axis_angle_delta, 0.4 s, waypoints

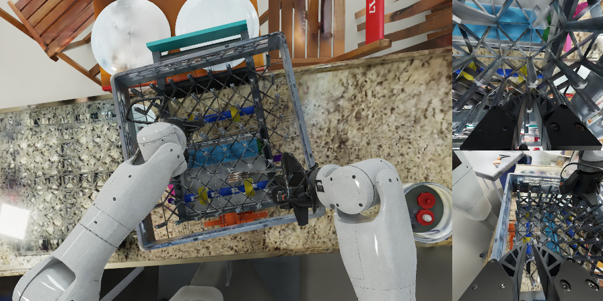R 384 -218 308, -15 61 -78, 97 23 -1, 11. L 550 31 190, 30 11 -95, -28 96 2, 16. Camera 476 -204 1101, 0 12 -99, 1 -99 -12

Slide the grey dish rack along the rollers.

right gripper: 1.1
left position: 0.5 0.0 5.4; rotation: 0.34 -0.91 0.22 0.2; gripper: 1.6
